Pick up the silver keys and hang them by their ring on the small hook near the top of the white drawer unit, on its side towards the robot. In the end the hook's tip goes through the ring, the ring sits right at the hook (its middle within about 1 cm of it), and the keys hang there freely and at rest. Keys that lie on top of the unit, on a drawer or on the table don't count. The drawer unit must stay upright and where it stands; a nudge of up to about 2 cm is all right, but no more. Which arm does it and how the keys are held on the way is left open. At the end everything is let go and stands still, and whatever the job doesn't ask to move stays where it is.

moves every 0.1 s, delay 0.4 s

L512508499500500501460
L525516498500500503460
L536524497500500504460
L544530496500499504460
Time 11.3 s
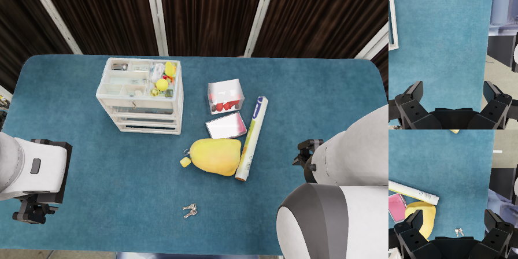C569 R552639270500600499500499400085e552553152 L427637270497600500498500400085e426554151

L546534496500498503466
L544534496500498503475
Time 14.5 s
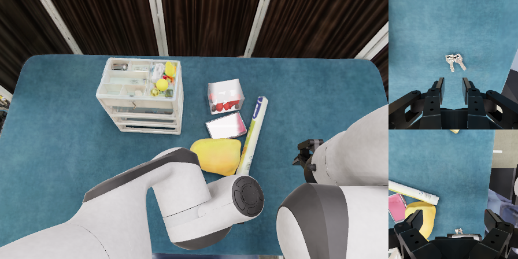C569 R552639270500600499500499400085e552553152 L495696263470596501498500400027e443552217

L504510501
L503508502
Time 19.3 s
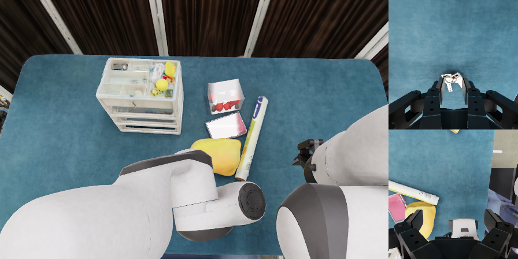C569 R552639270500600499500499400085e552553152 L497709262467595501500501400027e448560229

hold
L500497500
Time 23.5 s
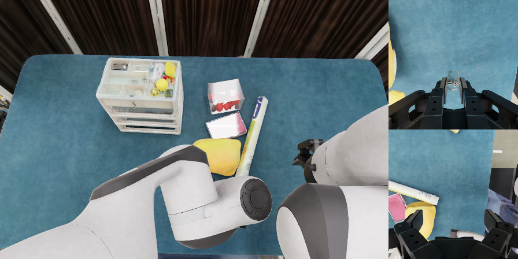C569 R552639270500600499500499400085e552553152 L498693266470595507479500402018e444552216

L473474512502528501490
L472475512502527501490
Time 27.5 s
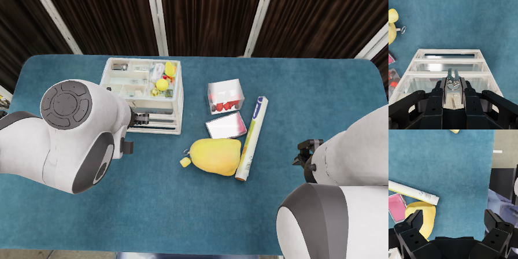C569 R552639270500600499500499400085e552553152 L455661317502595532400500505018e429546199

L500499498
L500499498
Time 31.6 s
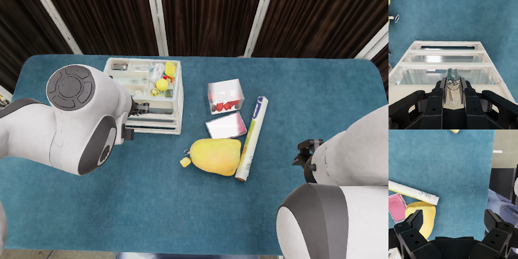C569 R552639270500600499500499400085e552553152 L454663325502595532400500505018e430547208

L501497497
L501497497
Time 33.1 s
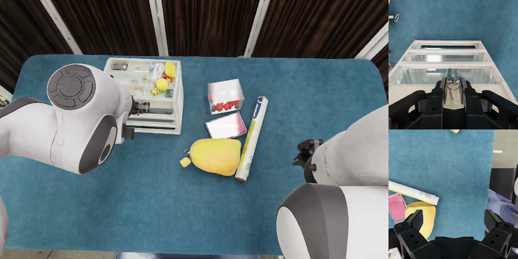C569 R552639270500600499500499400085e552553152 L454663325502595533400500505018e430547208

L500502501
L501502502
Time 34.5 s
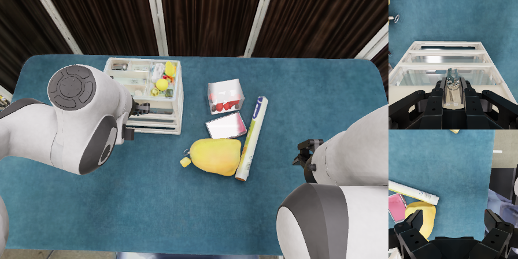C569 R552639270500600499500499400085e552553152 L454664325502595532400500505018e430548208

L500502503
L500502503
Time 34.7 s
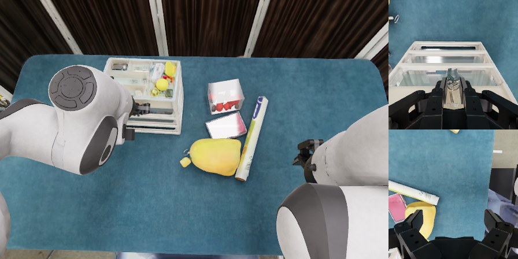C569 R552639270500600499500499400085e552553152 L455664325502595532400500506018e430548208

L500503502
L499503502
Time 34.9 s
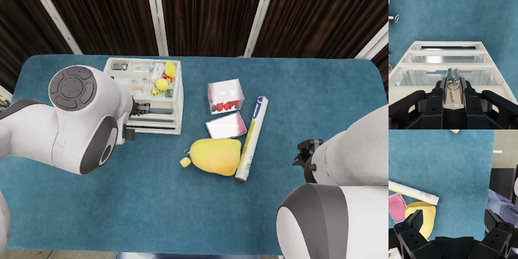C569 R552639270500600499500499400085e552553152 L455664325502595532400501506018e430548208

L499501501500500501524
L499499500500500501524
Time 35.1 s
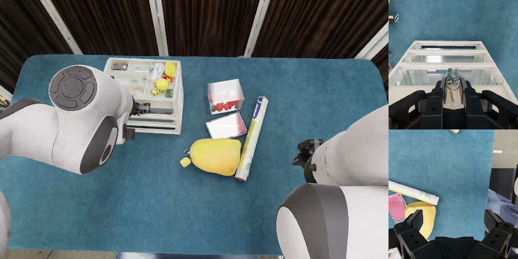C569 R552639270500600499500499400085e552553152 L455664325502595532400501506018e430548209

L499498499500500501524
L499497499500500501515
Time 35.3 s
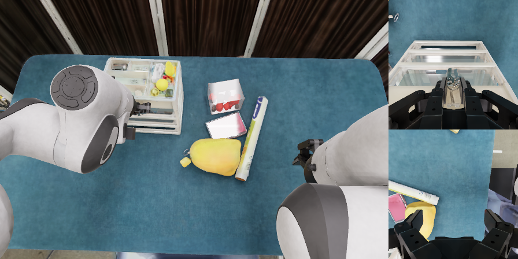C569 R552639270500600499500499400085e552553152 L455665326502595532400501506018e431548210

L499496499501500501506
L499495500
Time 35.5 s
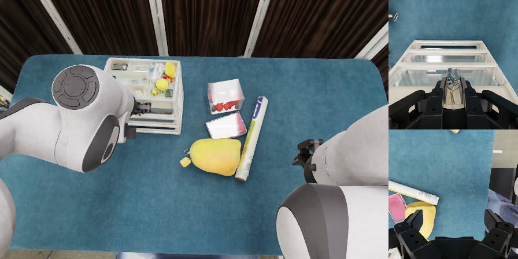C569 R552639270500600499500499400085e552553152 L455666326502595532400501506023e431548210

L499495499
L499496499
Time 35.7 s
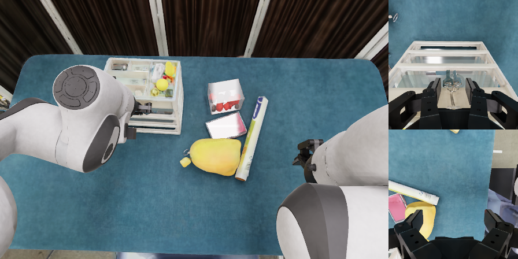C569 R552639270500600499500499400085e552553152 L455666326502595532400501505036e431548211

L499496498
L499497498
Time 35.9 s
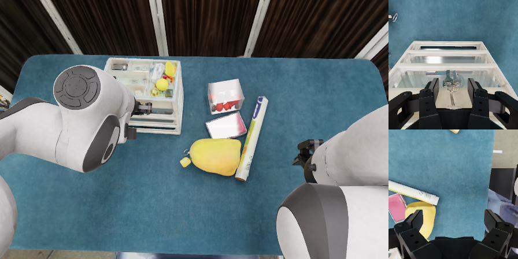C569 R552639270500600499500499400085e552553152 L455666326502595532400500505042e431548211

L499497498
L499498497
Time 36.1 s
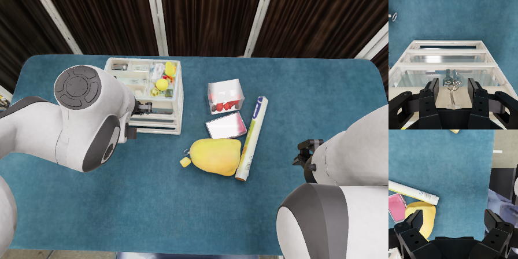C569 R552639270500600499500499400085e552553152 L455666326502595532400500506042e431548211

L498493490
L498488482
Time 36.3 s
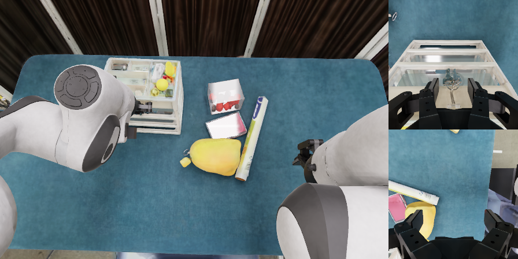C569 R552639270500600499500499400085e552553152 L455666326502595533400500506042e431548210

L498476472499500500540
L498466463498500500540
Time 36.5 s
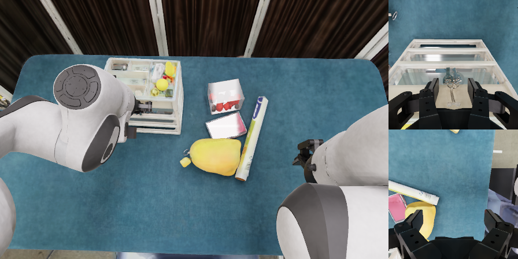C569 R552639270500600499500499400085e552553152 L455665327502594533400500506042e431548210

L499456455498500500539
L500450450499500499530
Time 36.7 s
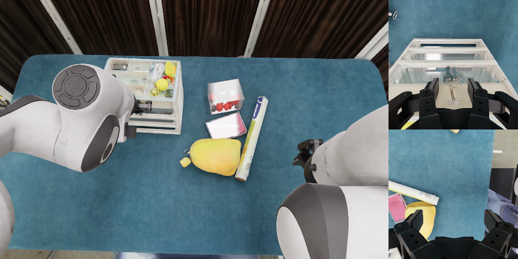C569 R552639270500600499500499400085e552553152 L455664326502594533400500506042e431548209

L501463459499500499521
L501479470499500498512
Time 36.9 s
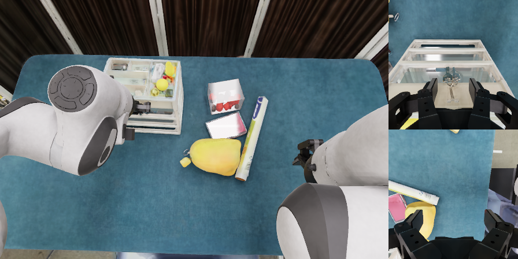C569 R552639270500600499500499400085e552553152 L454662324501594533400500505050e430547205

L501494480
L502504488497500498500
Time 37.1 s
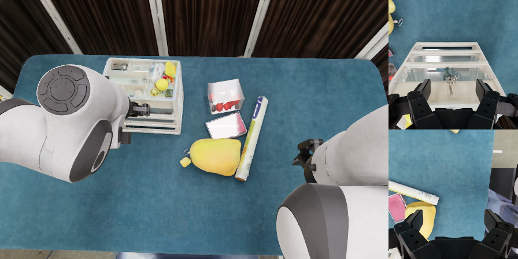C569 R552639270500600499500499400085e552553152 L454657321501594533400499506064e429546200

L503508492497500498500
L503507494497500499500
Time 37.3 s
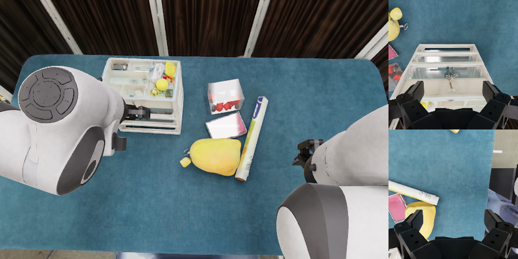C569 R552639270500600499500499400085e552553152 L454648315500594534400498506084e427545189

L503505496
L503503499
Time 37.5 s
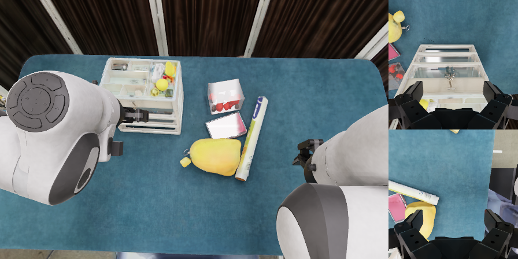C569 R552639270500600499500499400085e552553152 L453646312501594535400499505085e426545185

L502501500
hold
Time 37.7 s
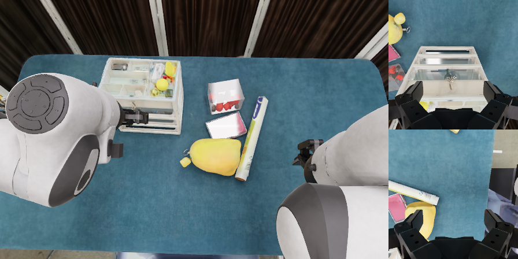C569 R552639270500600499500499400085e552553152 L453647311501594534400499505085e426545185

hold
L499500502
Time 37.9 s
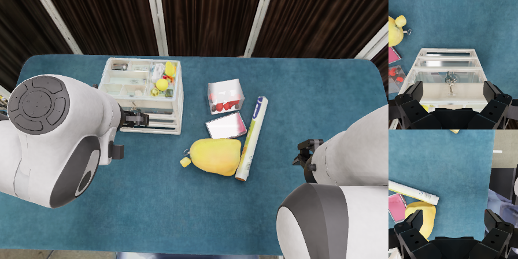C569 R552639270500600499500499400085e552553152 L454647311501594533400500504085e426545185

L499500502
L499500502
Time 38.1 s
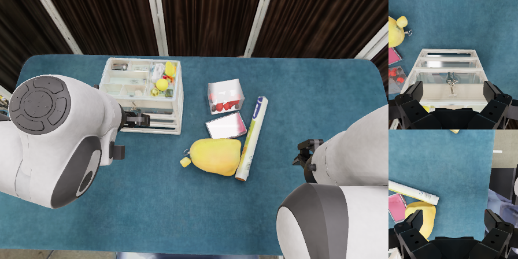C569 R552639270500600499500499400085e552553152 L454648310502595532400500504085e426545185

L499500502
L499500502
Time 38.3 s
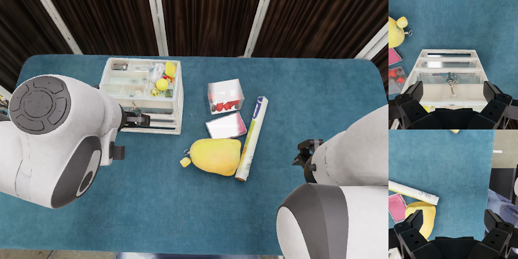C569 R552639270500600499500499400085e552553152 L454648310502595532400500505085e426545185

L499500502
L499499502
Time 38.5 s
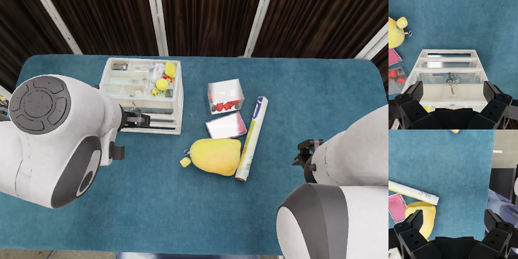C569 R552639270500600499500499400085e552553152 L454648310502595532400500505085e426545185

L499499502
L499499502
L499499502
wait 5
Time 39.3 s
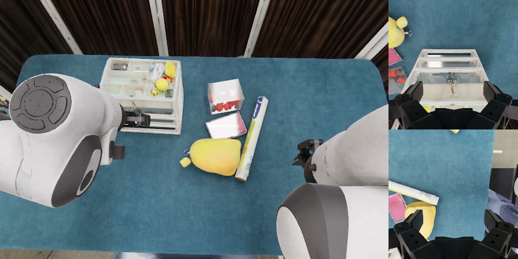C569 R552639270500600499500499400085e552553152 L454648311502595532400500505085e426545185

hold
hold
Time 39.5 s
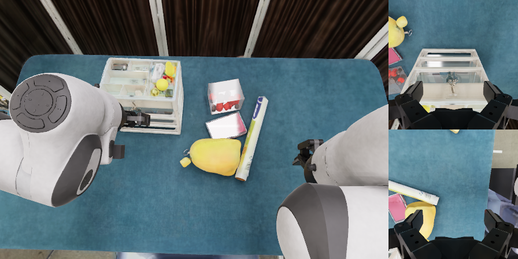C569 R552639270500600499500499400085e552553152 L454648311502595532400500505085e426545186

hold
hold
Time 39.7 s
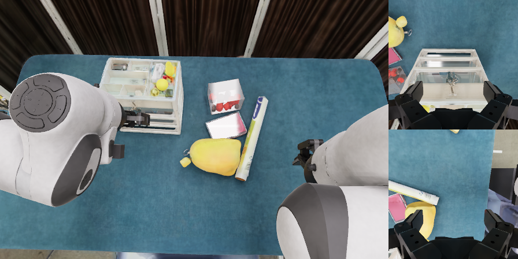C569 R552639270500600499500499400085e552553152 L454648311502595532400500505085e426545186

hold
hold
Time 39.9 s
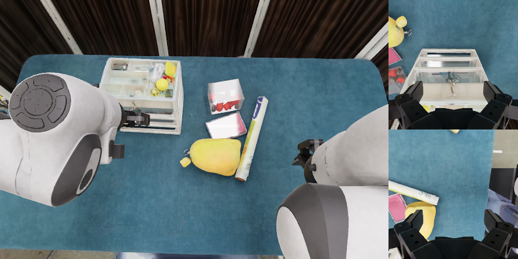C569 R552639270500600499500499400085e552553152 L454648311502595532400500505085e426545186

hold
hold
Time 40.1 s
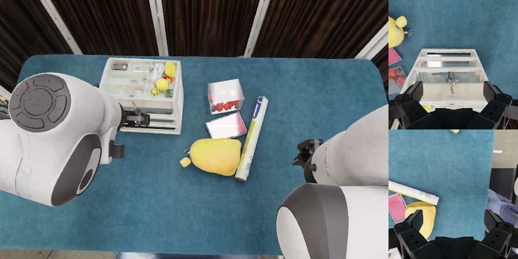C569 R552639270500600499500499400085e552553152 L454648311502595532400500505085e426545186

hold
hold
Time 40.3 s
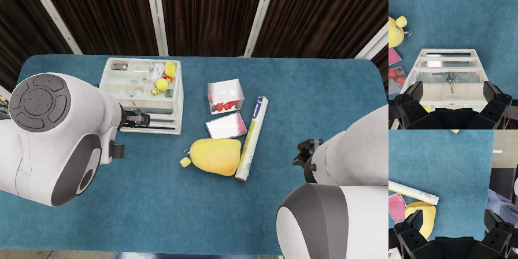C569 R552639270500600499500499400085e552553152 L454648311502595532400500505085e426545186

hold
hold
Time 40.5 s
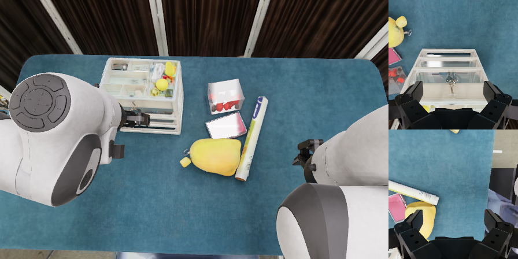C569 R552639270500600499500499400085e552553152 L454648311502595532400500505085e426545186

done
